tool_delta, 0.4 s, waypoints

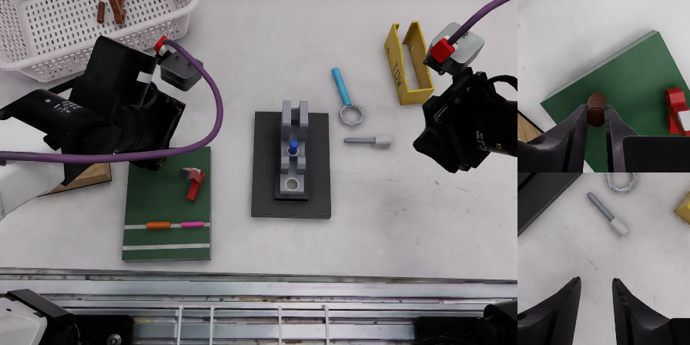R 219 539 259, -49 71 51, 72 -1 70, 26. L -154 615 277, 22 87 45, 87 4 -50, 15. Camera 690, -1 93 36, 100 1 0

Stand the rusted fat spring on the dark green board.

R499500500501500499499 L504505510496504500493
